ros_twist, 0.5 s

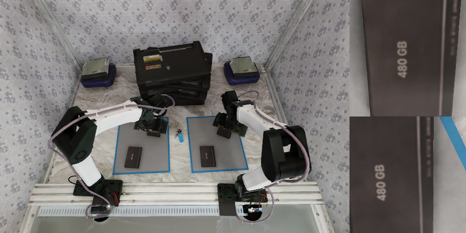R 280 -271 54, 17 -13 -98, -41 -91 5, 92. L 269 95 55, 16 -1 -99, -13 -99 -1, 93. Camera -121 -32 853, 50 2 -87, 3 -100 -1

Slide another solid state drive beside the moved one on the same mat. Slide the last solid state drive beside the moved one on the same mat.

right_twist: {linear: {x: 0.000, y: -0.001, z: 0.000}, angular: {x: 0.00, y: 0.00, z: -0.01}}
right_gripper: {position: 0.093}
left_twist: {linear: {x: 0.000, y: 0.001, z: -0.001}, angular: {x: 0.00, y: 0.01, z: 0.00}}
left_gripper: {position: 0.093}
